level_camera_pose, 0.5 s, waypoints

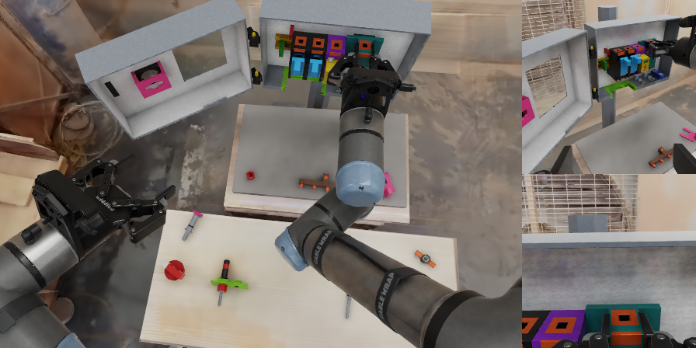R 186 605 487, 15 12 98, 99 1 -15, 27. L -192 555 212, 56 41 72, 79 -1 -61, 87. Camera 1769, -3 94 35, 100 3 0
R546651372515512598599501485027 L452639303556541572579499439087

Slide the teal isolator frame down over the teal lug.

R546651372515512598599501485042
